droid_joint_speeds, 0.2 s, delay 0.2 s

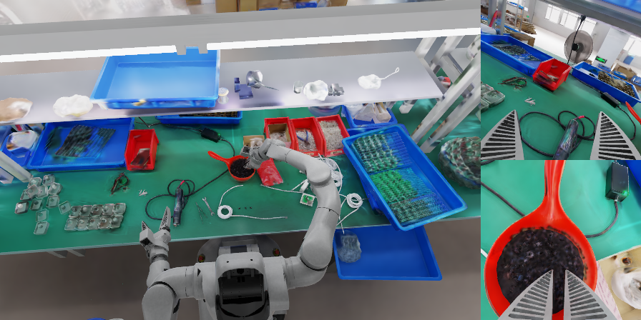R joints 20 -30 -114 -70 59 -32 28, 677 -84 81, 31 32 -90, 92 -35 19, 14. L joints 145 2 -20 -162 -43 15 16, 346 362 231, 91 22 -36, 34 -89 30, 119. Camera -148 -3 1407, 54 -3 -84, -8 -100 -2

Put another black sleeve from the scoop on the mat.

[-0.04, 0.03, 0.00, 0.04, -0.01, 0.02, -0.01, 0.87, 0.00, 0.00, 0.00, 0.00, 0.00, 0.00, 0.00, 0.01]
